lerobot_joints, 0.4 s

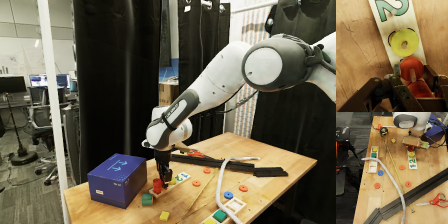R joints 0 43 0 -95 2 137 -70, 679 -5 35, -2 0 -100, -93 36 2, 35. Camera 143 480 537, 70 -67 -24, -70 -71 -2
{"j1.pos": -0.2, "j2.pos": 42.9, "j3.pos": -0.5, "j4.pos": -95.0, "j5.pos": 1.6, "j6.pos": 136.9, "j7.pos": -70.4, "grip.pos": 43}

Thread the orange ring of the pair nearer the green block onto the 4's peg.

{"j1.pos": -0.5, "j2.pos": 43.8, "j3.pos": -0.3, "j4.pos": -95.0, "j5.pos": 2.1, "j6.pos": 138.7, "j7.pos": -70.4, "grip.pos": 63}
